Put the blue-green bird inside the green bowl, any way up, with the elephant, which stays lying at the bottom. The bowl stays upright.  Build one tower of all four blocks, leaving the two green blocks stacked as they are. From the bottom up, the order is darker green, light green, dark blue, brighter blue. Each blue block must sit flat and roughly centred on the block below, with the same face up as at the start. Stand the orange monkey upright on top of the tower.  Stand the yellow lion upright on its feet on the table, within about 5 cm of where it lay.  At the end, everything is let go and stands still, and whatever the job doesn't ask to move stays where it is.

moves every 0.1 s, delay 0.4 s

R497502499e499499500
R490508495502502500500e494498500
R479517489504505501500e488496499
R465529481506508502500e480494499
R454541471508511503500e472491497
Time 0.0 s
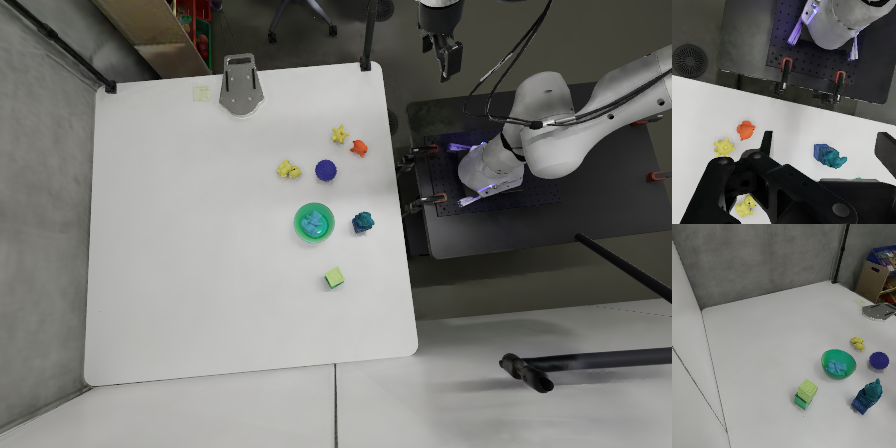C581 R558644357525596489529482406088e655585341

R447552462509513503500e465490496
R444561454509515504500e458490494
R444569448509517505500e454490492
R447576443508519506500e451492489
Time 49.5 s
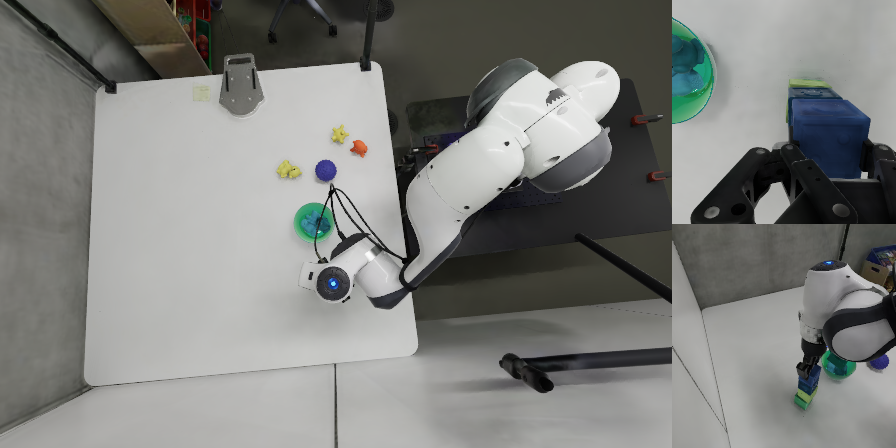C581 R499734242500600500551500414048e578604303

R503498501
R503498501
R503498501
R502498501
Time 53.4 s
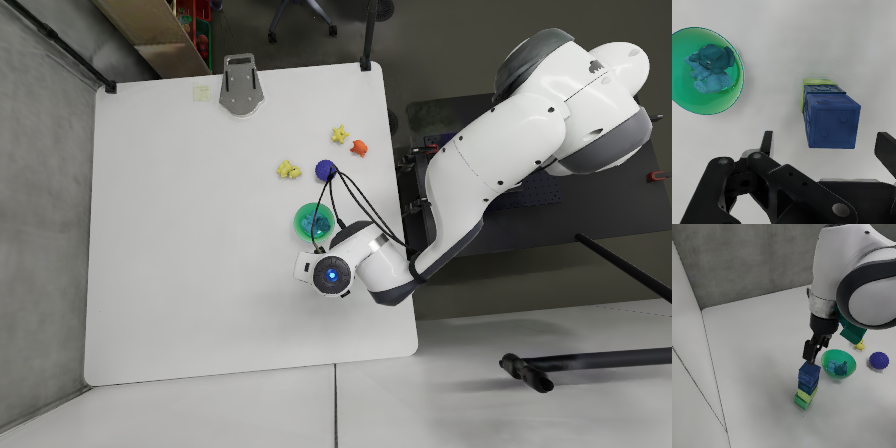C581 R499716248500600501551501414088e586596309

hold
R499502499
R499502499
R498501499
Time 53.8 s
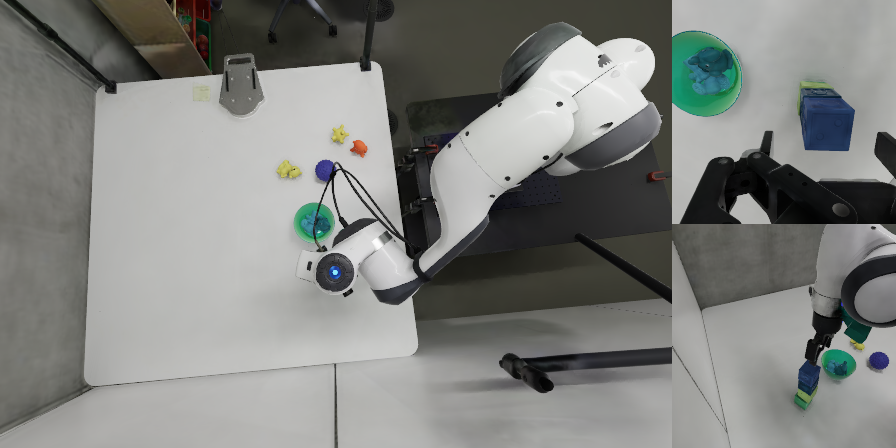C581 R500715249500600500551500414088e587595309

R498501499
R498501499
R498501499
R498501499
R495505509500503500500e497501502
R486516538500510500500e493501510
R476532580499519500500e489500521
R472548626499530500500e485500535
R480540604499525501500e489500528
R491546627500531501500e490499535
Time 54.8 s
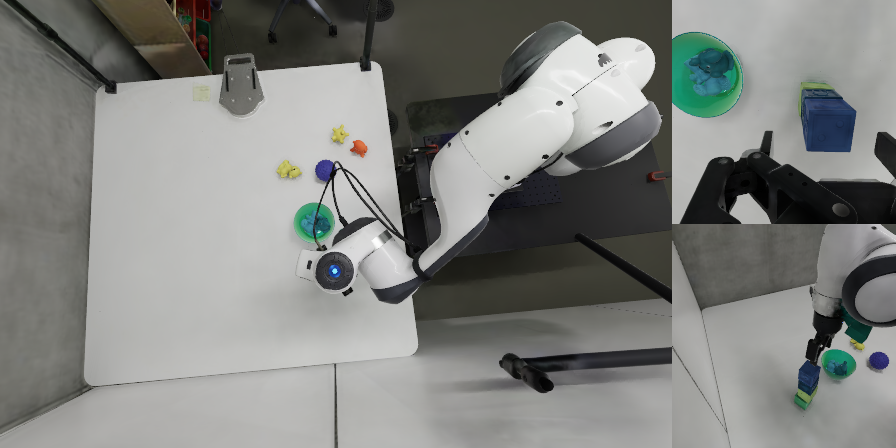C581 R499716251501600500550500413088e586595312

R509549644499538502500e495497541
R513537609500530502500e498497532
R531540629500535502500e501496539
R550540633500540502500e506495543
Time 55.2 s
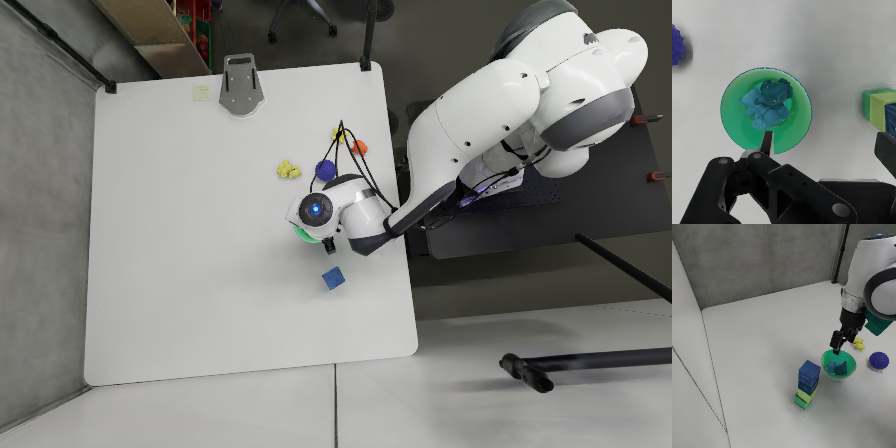C581 R492729287502600500525499403088e582595321

R543528598500531502500e507495531
R558527600501533502500e511495534
R564522588501533502500e513494532
R567519578501531502500e515494529
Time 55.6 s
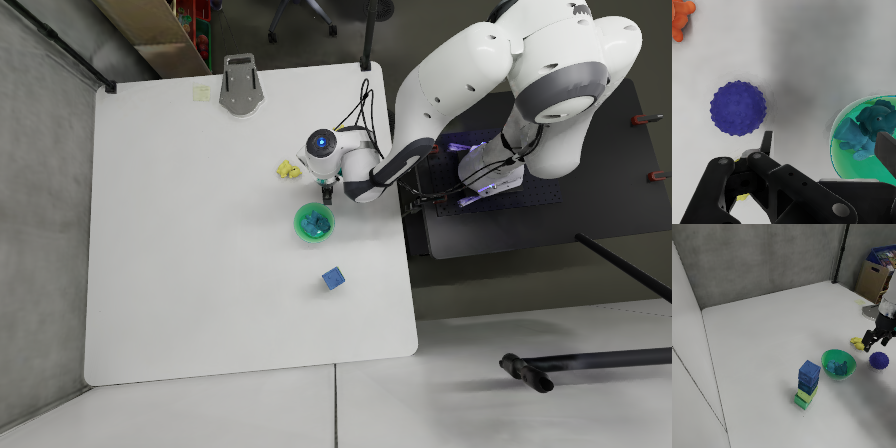C581 R499743328502600499489499401088e581595333

R556512557502524502500e515494521
R533502529502515502500e512494510
R513495507501508502500
R501492497501504503500
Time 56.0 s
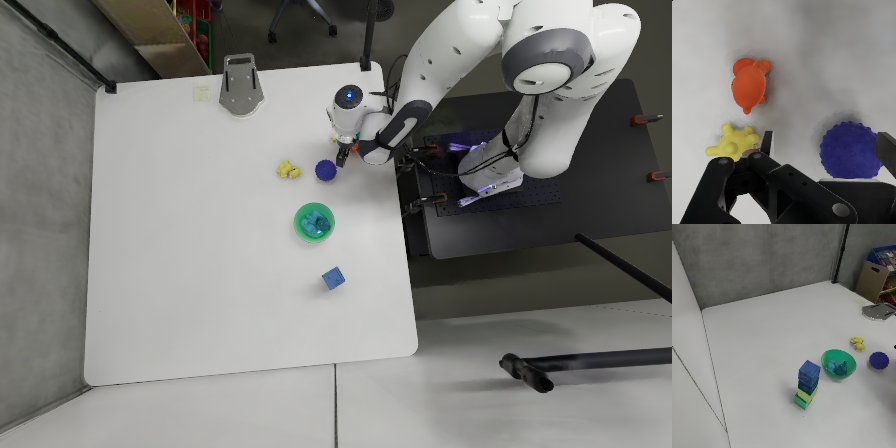C581 R518753360502600499458500409088e582595343

R498492495501502503500
R499493497501502502500
R501494498
R501495499
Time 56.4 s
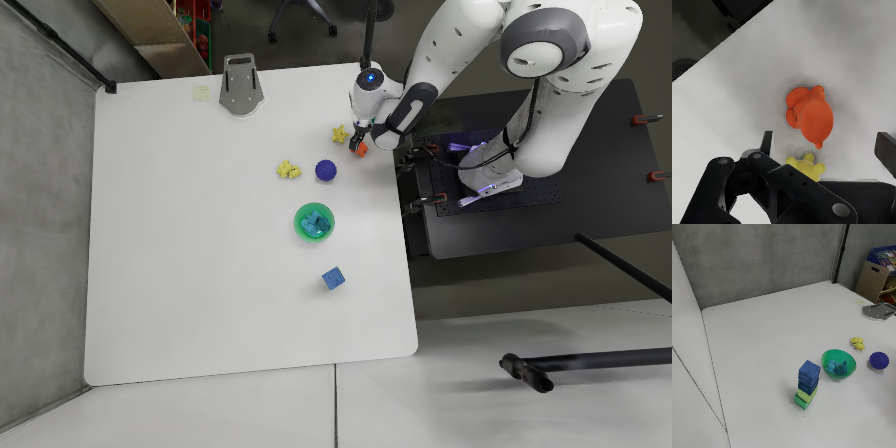C581 R526755368502600499448500415088e584595348

R501496499
hold
hold
hold
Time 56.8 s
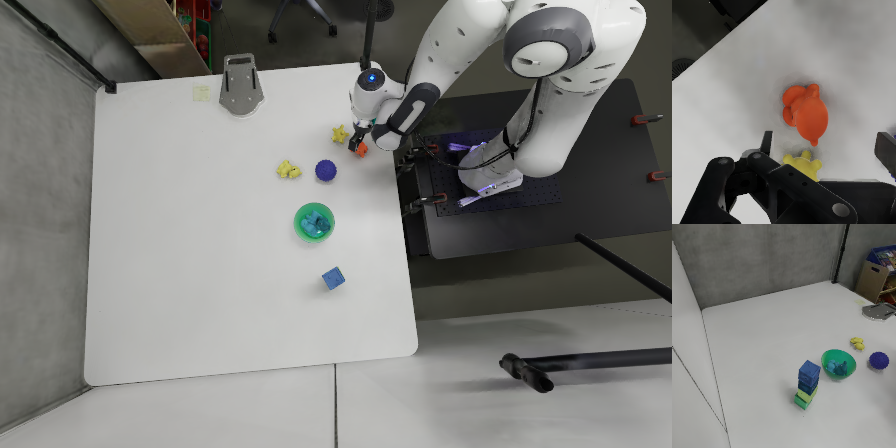C581 R526754367501600499446499416088e585594348

hold
hold
hold
hold
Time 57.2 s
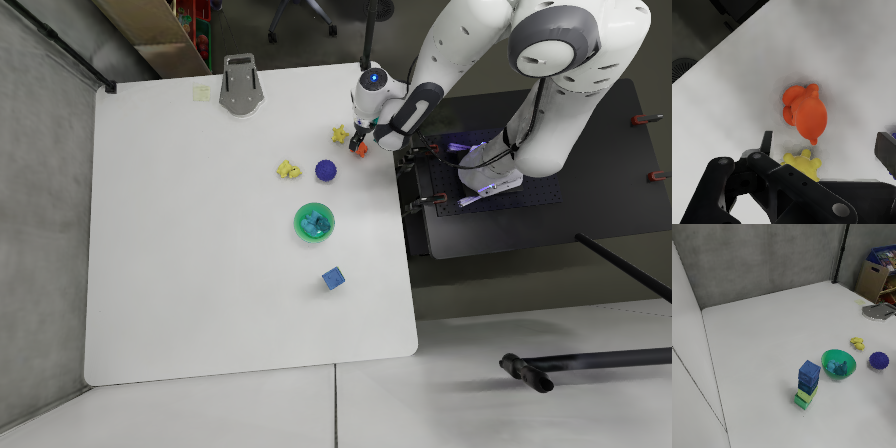C581 R526753367500600499446500416088e586593347

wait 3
R499513502500500500485
R499521503500500500485
R500528504500500500487
R499529505
R498527506
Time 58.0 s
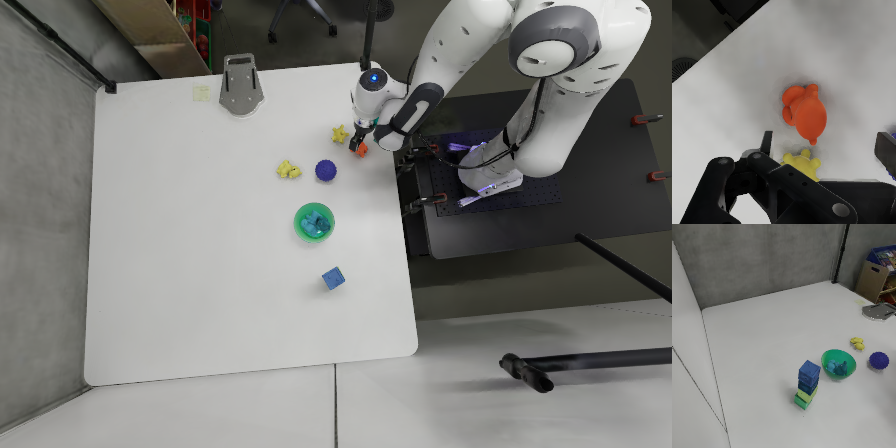C581 R526753367500600500446500416086e585594348

R497523506
R496519506
R497517506
R497516506
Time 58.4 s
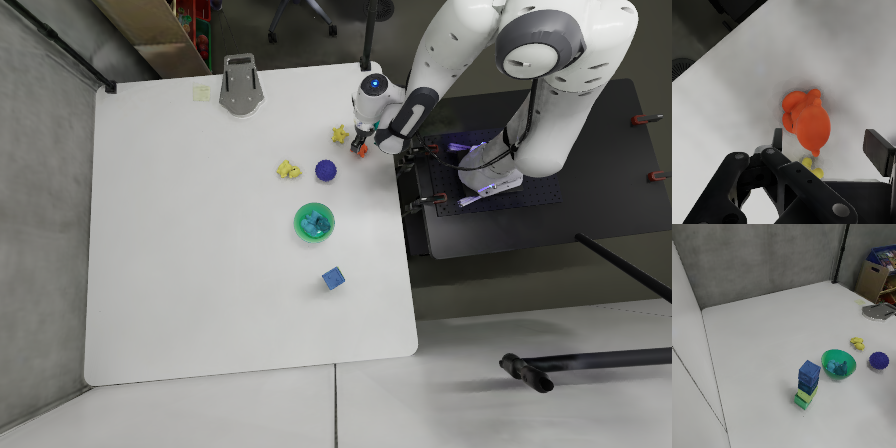C581 R527759366500600499446499416072e581597349

R497515506
R497515505
R497512505
R497509505
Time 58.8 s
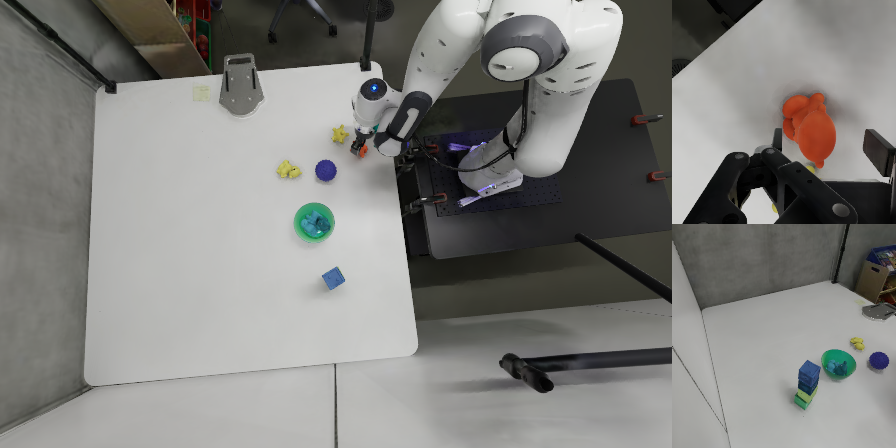C581 R527763366500600499446499416072e578600350

R497507506
R497505506
R497505505
R498504504
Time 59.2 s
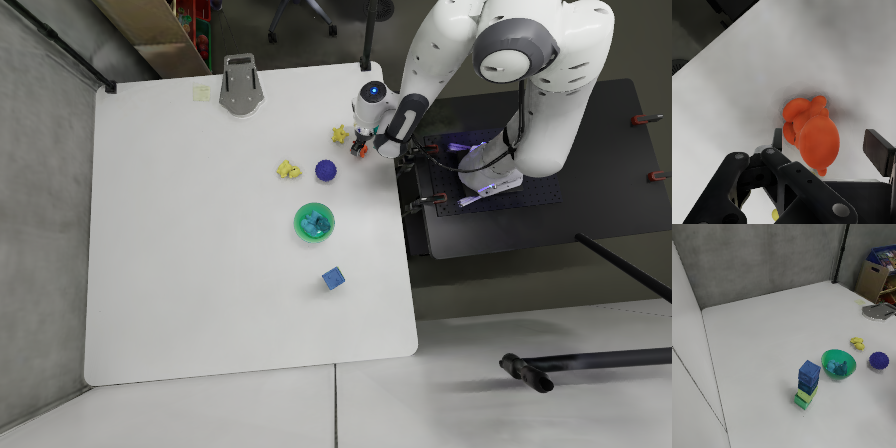C581 R528766366500600499446499416072e576601351

R499502502
hold
hold
hold
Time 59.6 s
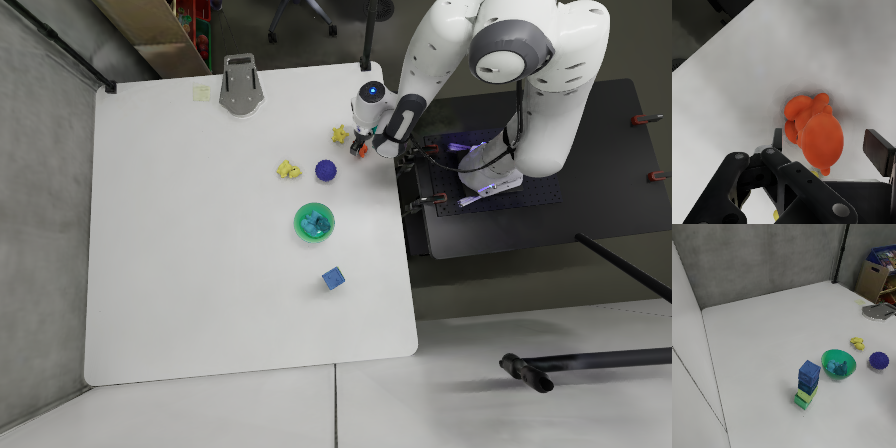C581 R527767367500600500446500416072e575602351

hold
hold
hold
hold
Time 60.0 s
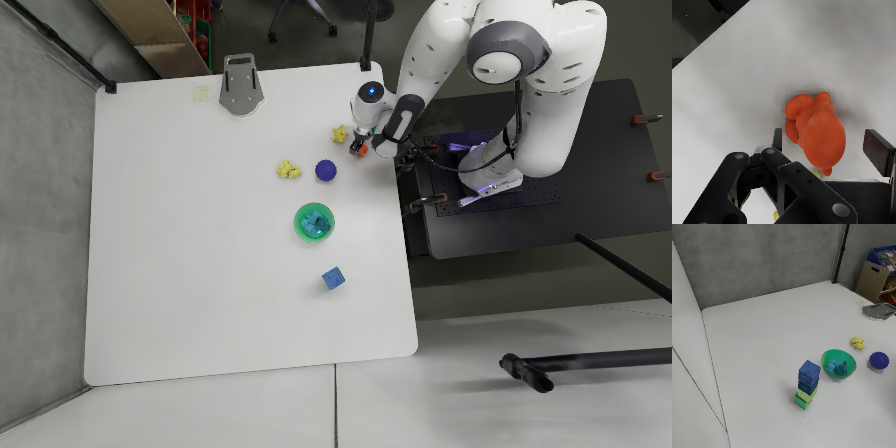C581 R526767368500600500446500416072e574603352

hold
hold
hold
R501499499500500500460
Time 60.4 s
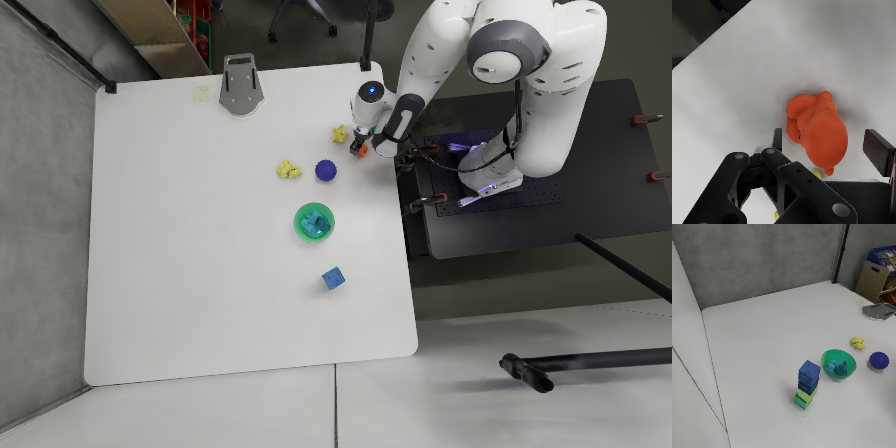C581 R527767368500600500446500416072e574603352

R501499499500500500460
R501499499500500500460
R501499499500500500460
R501499499500500500460
R501499499500500500460
R501499499500500500466
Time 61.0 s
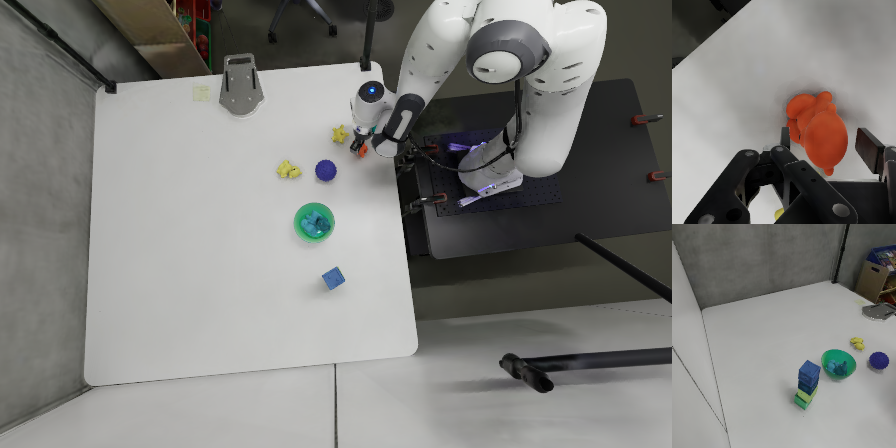C581 R527767368500600500446500416052e574603352

R501499500500500500472
R501499500500500500472
R501499500500500500472
hold
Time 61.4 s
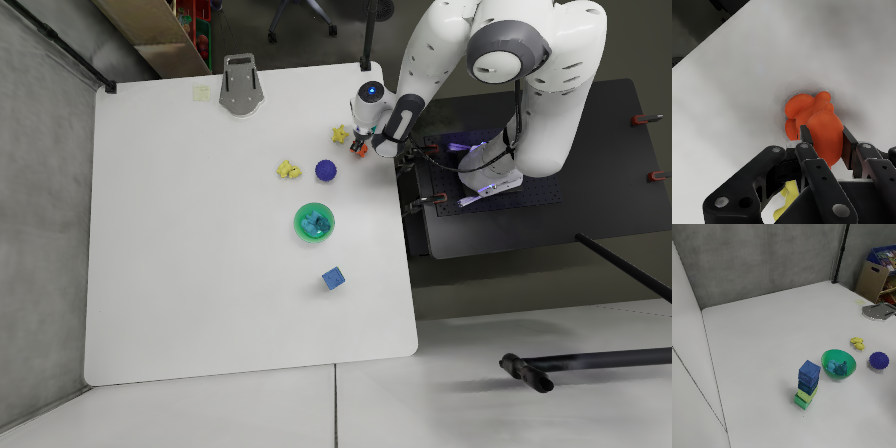C581 R526767368500600500446500416029e575603352

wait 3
R500492500
R500484500
R500462500500502500490
R502442500500504499490
R504426499500506498490
R505416498500507498490
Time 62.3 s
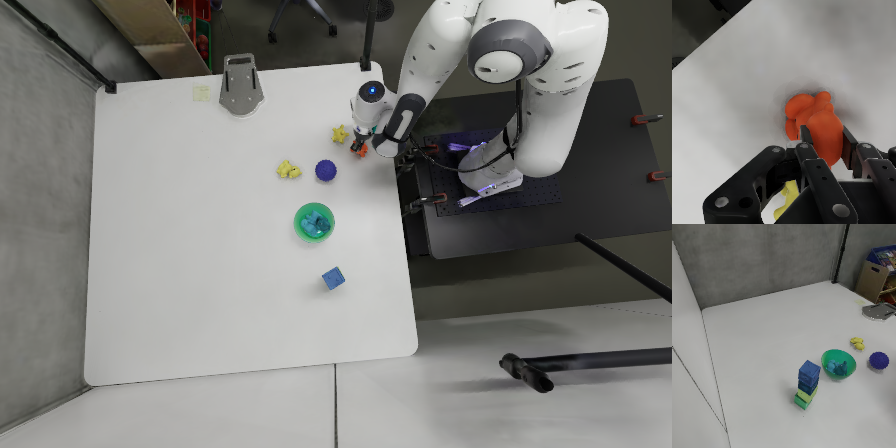C581 R526766368499600500446499416029e577601351

R507413497500508499490
R508414496500508499490
R507418490499508499490
R506420485499509499490
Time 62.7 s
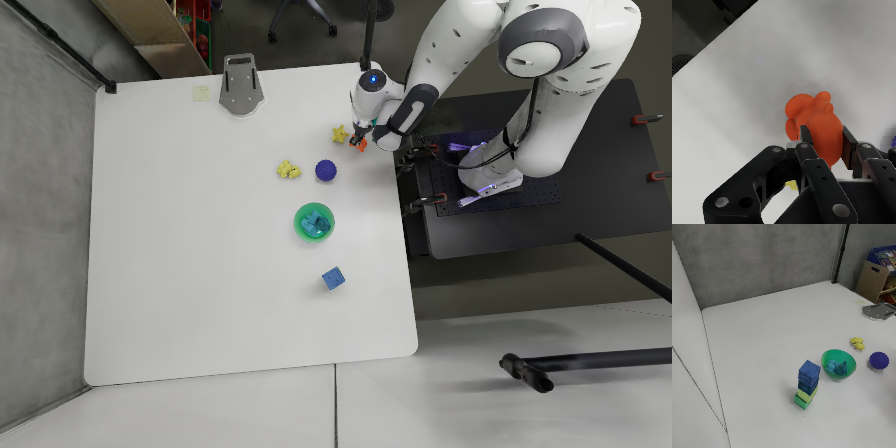C581 R525750369499600500444500417029e589592347

R502430472499509499490
R498438461499509499490
R495456451499508499490
R492470447499508498490
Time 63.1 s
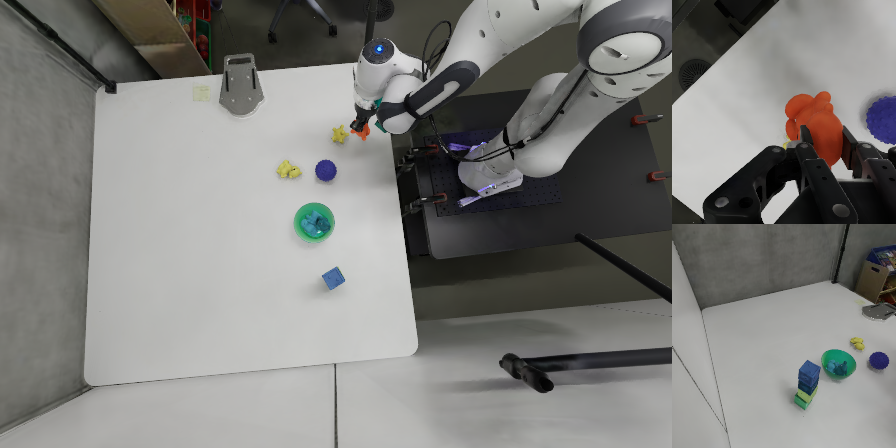C581 R525725369499600500439500421028e609583340

R491480446498507498490
R493489460498506498490
R491494460498506498490
R489496458498506498490
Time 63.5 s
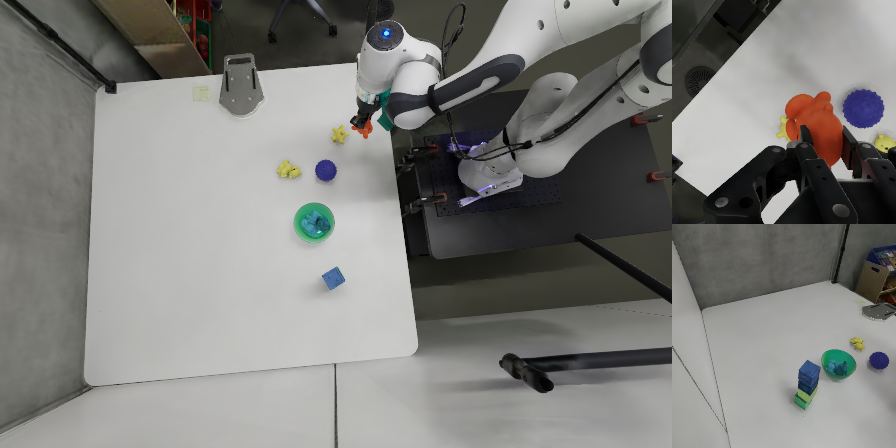C581 R524709358498600502434500425028e622580334

R487496450497506498490
R488496457497505498490
R488496455497505498490
R487497453497506497490
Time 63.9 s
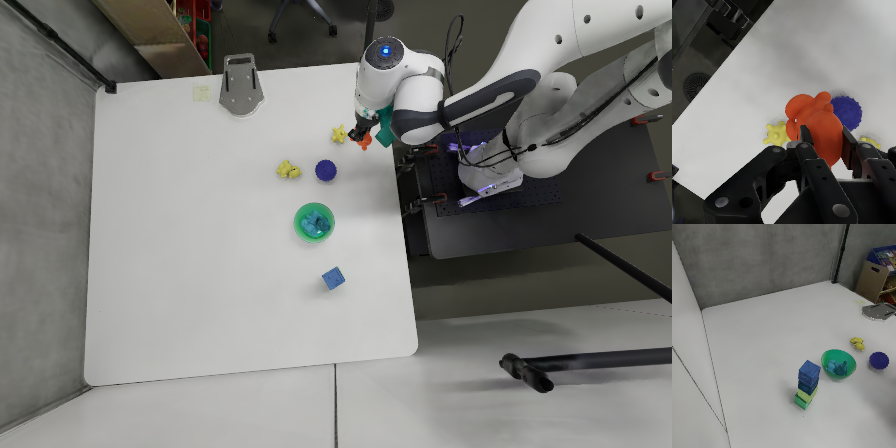C581 R523707348498600502432500427028e625580331

R485498448497506497490
R487499456497505497490
R486500454497505497490
R486500452497506497490
